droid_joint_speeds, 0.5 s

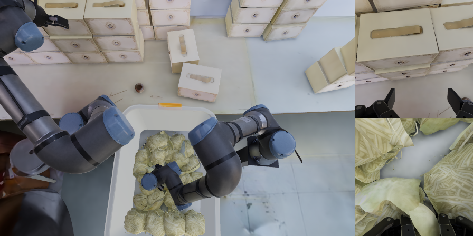R joints 32 -142 -102 -25 90 155, -210 106 -192, 0 0 -100, -55 -83 0, 35. L joints -45 -53 -111 -85 70 42, 375 529 411, 47 -1 -88, -2 -100 0, 87. Camera -200 -15 1087, 31 2 -95, 9 -100 1

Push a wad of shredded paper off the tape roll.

[0.02, -0.01, 0.10, -0.09, 0.00, 0.02, 0.60, 0.00, 0.00, 0.00, 0.00, 0.00, 0.00, 0.00]
